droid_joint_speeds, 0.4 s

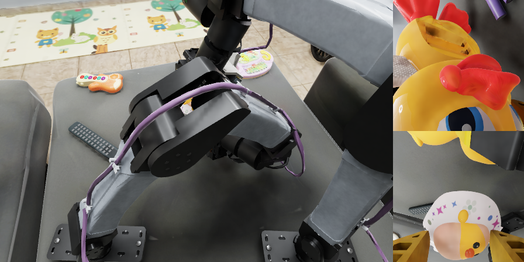R joints 37 104 102 -77 -19 95, 267 40 210, -5 37 -93, -84 -52 -16, 49. L joints -64 129 86 -74 -65 -9, 285 -8 86, 73 57 -37, -49 5 -87, 82. Camera -70 26 551, 58 0 -81, 3 -100 2

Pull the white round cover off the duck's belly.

[0.00, 0.00, 0.00, 0.00, 0.00, 0.00, 0.67, 0.00, -0.02, -0.02, 0.04, 0.01, 0.02, 0.56]
